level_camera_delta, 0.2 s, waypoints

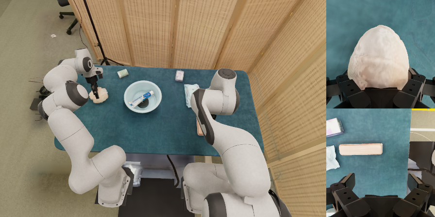R 260 892 439, 1 100 -4, -5 -4 -100, 85. L -445 1147 707, 14 87 -47, 26 -50 -83, 74. Camera 1196, 2 89 46, 100 -2 0

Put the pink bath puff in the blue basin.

L515419498509497503460
